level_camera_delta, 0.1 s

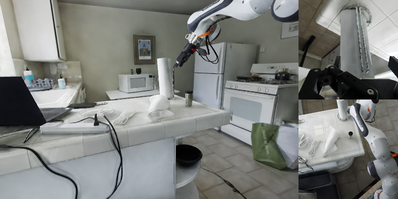R 192 12 1030, -51 81 29, -50 0 -87, 88. Camera 238, -1 22 98, 100 3 0

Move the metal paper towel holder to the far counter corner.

R538471472499500498499
